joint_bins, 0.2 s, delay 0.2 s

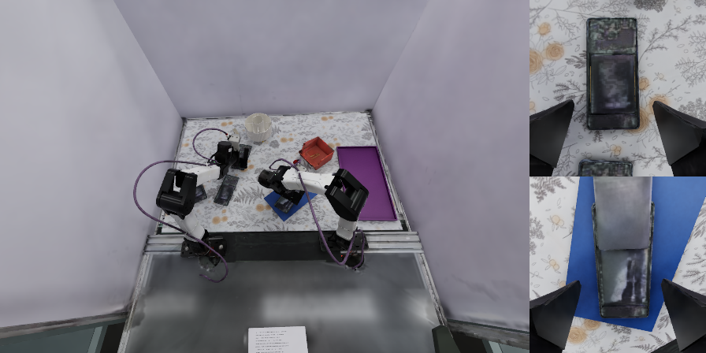R joints 54 102 69 -59 31 94, 225 -87 58, 41 -33 -85, -62 -78 0, 93. L joints -20 102 53 12 -2 -1, 435 160 59, 77 -23 -59, -28 -96 0, 93. Camera -179 -20 952, 49 4 -87, -3 -100 -6

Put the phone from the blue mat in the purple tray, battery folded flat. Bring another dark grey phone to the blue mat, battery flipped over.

129 129 123 134 128 129 254 129 133 126 135 128 128 254
